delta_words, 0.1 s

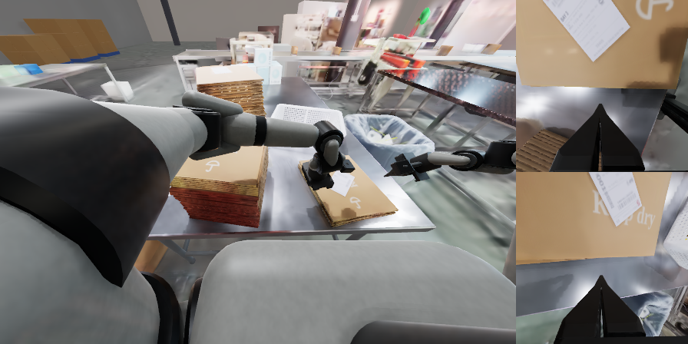R 511 419 384, -31 90 32, -22 -40 89, 0. L 207 419 332, 20 96 18, 17 14 -98, 0. Base. Camera 499, 0 72 69, 100 0 0

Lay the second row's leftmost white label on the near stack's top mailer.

R left 3 away 1 tipaway 0 L left 3 up 1 tipnear 1 open 40 B500500500
